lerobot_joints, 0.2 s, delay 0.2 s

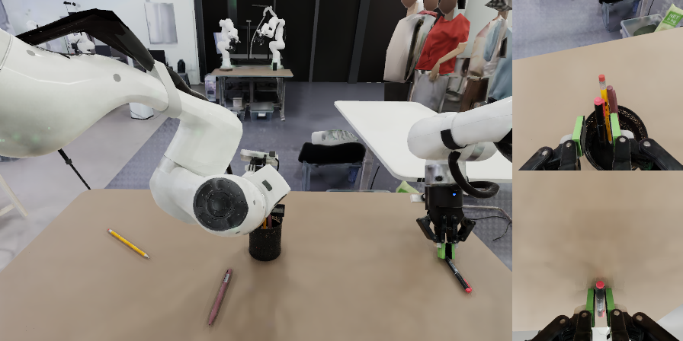R joints -18 36 15 -87 -9 90 4, 548 -477 16, -53 3 -84, -5 -100 0, 10. L joints -12 15 -27 -118 100 152 -113, 577 -10 123, 80 -14 -58, -16 -99 2, 27. Camera -8 -7 535, 89 1 -47, 1 -100 1
{"right_j1.pos": -18.1, "right_j2.pos": 36.3, "right_j3.pos": 15.4, "right_j4.pos": -86.8, "right_j5.pos": -8.8, "right_j6.pos": 90.3, "right_j7.pos": 3.9, "right_grip.pos": 12, "left_j1.pos": -12.3, "left_j2.pos": 15.5, "left_j3.pos": -26.9, "left_j4.pos": -117.6, "left_j5.pos": 100.4, "left_j6.pos": 151.8, "left_j7.pos": -113.4, "left_grip.pos": 33}

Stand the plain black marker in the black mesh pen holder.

{"right_j1.pos": -18.2, "right_j2.pos": 35.3, "right_j3.pos": 15.5, "right_j4.pos": -87.4, "right_j5.pos": -8.6, "right_j6.pos": 90.3, "right_j7.pos": 3.8, "right_grip.pos": 0, "left_j1.pos": -11.3, "left_j2.pos": 3.7, "left_j3.pos": -27.6, "left_j4.pos": -126.5, "left_j5.pos": 80.1, "left_j6.pos": 153.1, "left_j7.pos": -101.1, "left_grip.pos": 38}
